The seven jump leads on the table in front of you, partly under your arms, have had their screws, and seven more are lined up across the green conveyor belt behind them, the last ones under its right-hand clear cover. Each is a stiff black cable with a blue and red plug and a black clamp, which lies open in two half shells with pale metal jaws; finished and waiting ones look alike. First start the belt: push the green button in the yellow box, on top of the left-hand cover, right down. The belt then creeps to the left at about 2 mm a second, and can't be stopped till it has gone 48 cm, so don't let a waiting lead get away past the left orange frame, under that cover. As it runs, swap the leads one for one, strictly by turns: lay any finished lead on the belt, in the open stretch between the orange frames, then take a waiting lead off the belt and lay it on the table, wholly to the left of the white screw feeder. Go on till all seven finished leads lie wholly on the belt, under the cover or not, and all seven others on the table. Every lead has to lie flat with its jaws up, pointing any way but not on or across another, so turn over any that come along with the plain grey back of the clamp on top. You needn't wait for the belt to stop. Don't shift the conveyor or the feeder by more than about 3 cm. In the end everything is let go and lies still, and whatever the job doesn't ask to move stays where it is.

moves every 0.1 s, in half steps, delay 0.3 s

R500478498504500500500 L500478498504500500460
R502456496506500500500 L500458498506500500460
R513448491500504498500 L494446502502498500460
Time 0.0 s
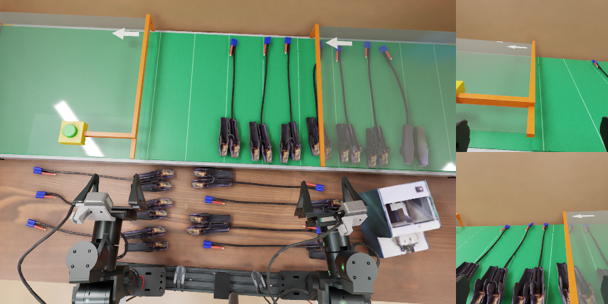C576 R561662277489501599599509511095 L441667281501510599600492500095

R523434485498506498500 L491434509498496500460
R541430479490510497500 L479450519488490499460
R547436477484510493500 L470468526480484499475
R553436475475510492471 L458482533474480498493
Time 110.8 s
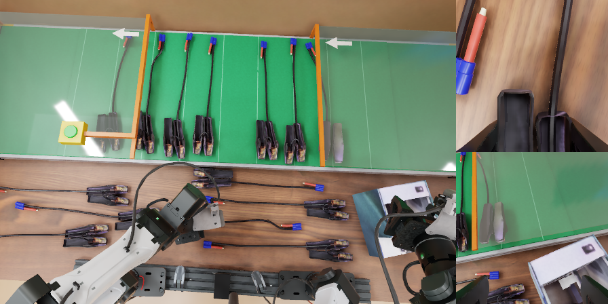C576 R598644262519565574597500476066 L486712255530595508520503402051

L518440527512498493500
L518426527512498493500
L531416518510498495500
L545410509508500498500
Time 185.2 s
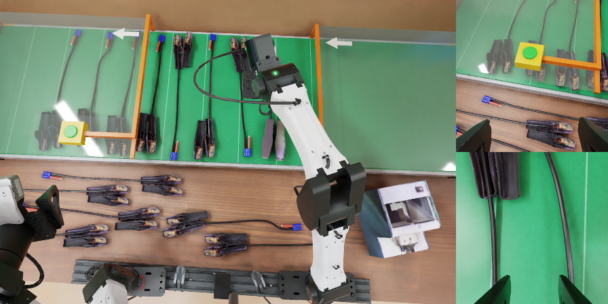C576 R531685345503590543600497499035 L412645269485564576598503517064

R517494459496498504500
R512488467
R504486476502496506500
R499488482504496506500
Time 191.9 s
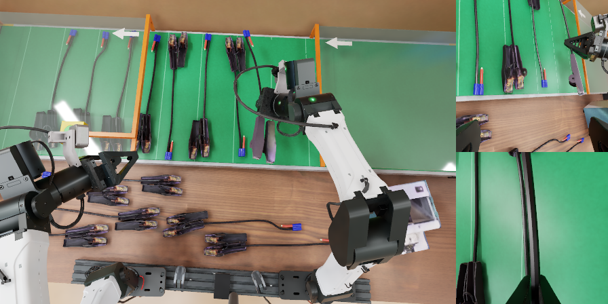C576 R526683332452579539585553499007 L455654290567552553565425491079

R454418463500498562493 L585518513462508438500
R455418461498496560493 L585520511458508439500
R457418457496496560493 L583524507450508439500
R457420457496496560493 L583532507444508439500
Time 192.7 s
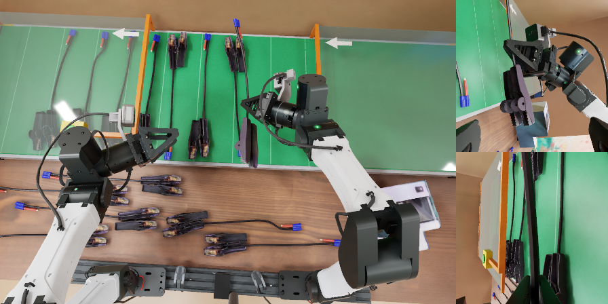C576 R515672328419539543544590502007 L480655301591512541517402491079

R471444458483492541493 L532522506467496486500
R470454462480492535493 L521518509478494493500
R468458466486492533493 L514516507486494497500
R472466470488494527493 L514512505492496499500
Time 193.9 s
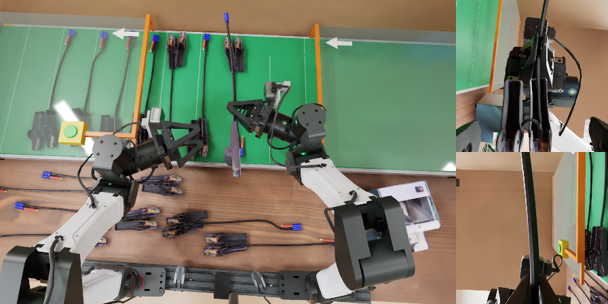C576 R505660320408502540502600499007 L491659302593506536501401514079

R490494497 L500504500
R490494497
R490494497
R490492495
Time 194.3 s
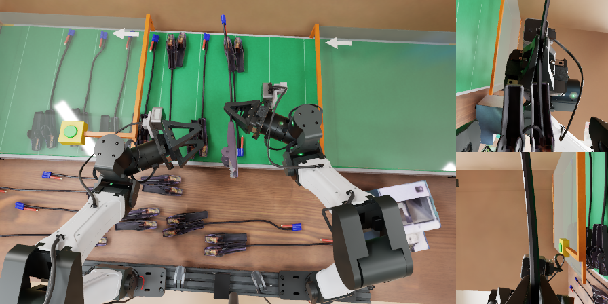C576 R504660320408502540501600498007 L491659302593506537501401514079

R492494495
R498494496
R500496498
R500494498
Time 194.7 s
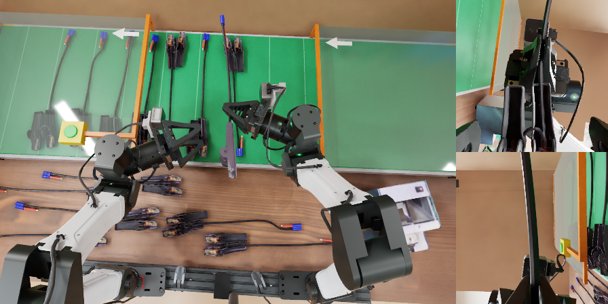C576 R503660320408502540501600497007 L491659302593506537501401515079

R500494498
R500494498
R500494498
R500494498
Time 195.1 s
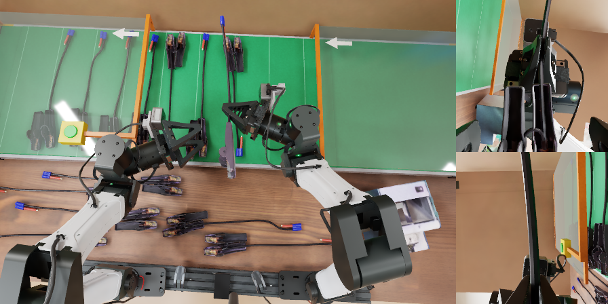C576 R503660320409502540500600496007 L491660302593507537501401515080

R500494498
R500494498
R500494498
R500494498
R500494498
R500494498
R500494498
R500494498
R500494500
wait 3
L518490507504500500500
L537478516508502499500
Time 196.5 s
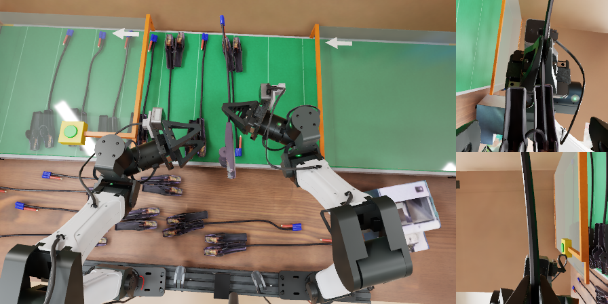C576 R503660320409502540500600497007 L491660302593507537501401515080

L553476521510502497500
L554468527512498497500
L542470525510496497500
L534472524510494497500
L529474520508494496500
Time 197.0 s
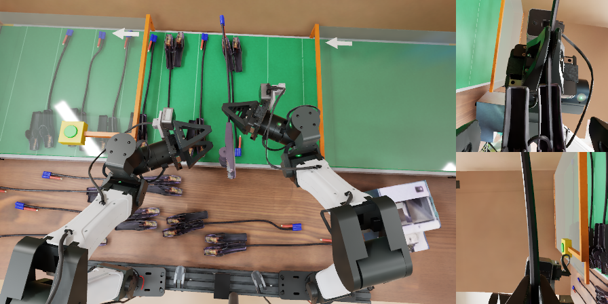C576 R503660320409502540500600497007 L499660302594507534502401515080

L529474516508496496500
L519474517508496496500
L515474517508496498500
L513476515508496498500
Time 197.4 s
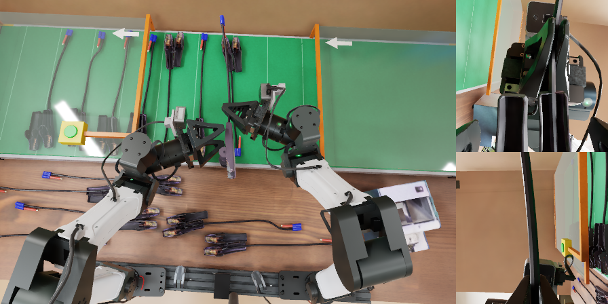C576 R503660320409502540500600497007 L505661302594507534502401516080

L515478513508496498500
L511484511506498498500
L507488510504498498500
L504490508
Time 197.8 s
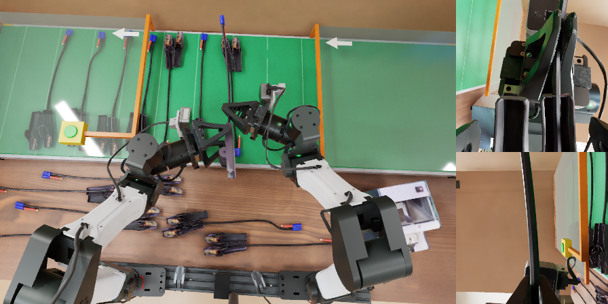C576 R503660320409502540500600497007 L507661302594507535502401516080

L504486508
L502486508
L501486508
L501486508
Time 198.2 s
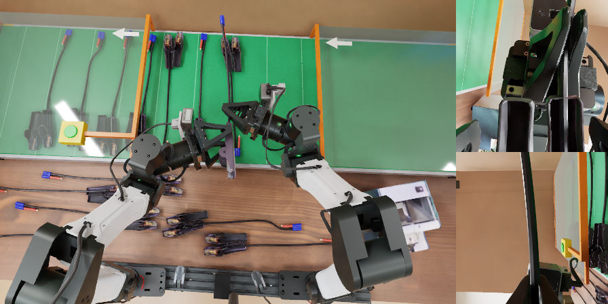C576 R503660320409502540500600497007 L508662302593508535502401516080

L501486508
L500488506
L500488506
L500490506
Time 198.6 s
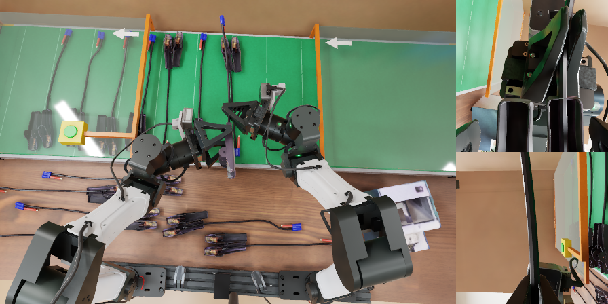C576 R503660320409502540500600497007 L508661302593507535502401516080

L500490504
L500492504
L500494502
L500496502
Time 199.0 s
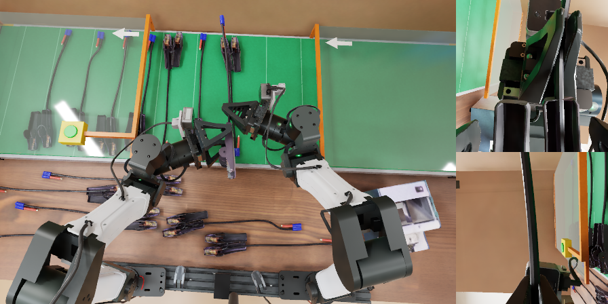C576 R503660320409502540500600497007 L508661303593506535501401515080

hold
hold
hold
L500500500498500500461
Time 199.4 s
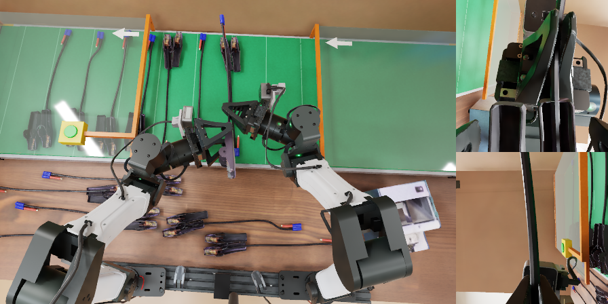C576 R503660320409502540500600497007 L508660303593506535501401514080

R500500498 L502500500498500500461
L500498500500500500481
R500504498 L500498500500500500485
R502504498500500500529 L500498500500500500485
R502504498500500500529 L500498500500500500485
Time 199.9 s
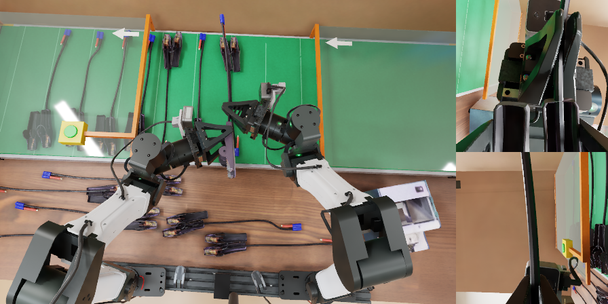C576 R503659320409501540500600497007 L508660303593506535501401515056

R508498498500500500520 L500492498
R514494497502500500500 L500486498504500500490
R532490496 L492478495506500498490
R550490495502498500500 L484470493510500497490
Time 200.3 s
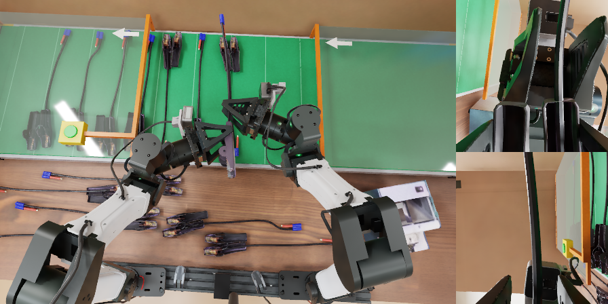C576 R503659320409501540500600498034 L508661303593507536501401515056

R574498491502500494531 L475468492512504499490
R583506485501500488531 L467470492512506503490
R569514480501498488516 L469478490510508505490
R564516466507498478500 L483472485519516511490
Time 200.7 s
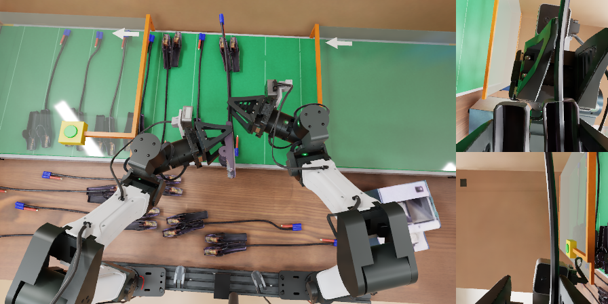C576 R509655321409500541500600501050 L507659303593506536501401514056

R565520456506500470500 L493466482525524514490
R559510456516500471500 L497462484529524512490
R559498458526502464500 L501464480533528516490
R561506456523502458500 L502474474531534522490
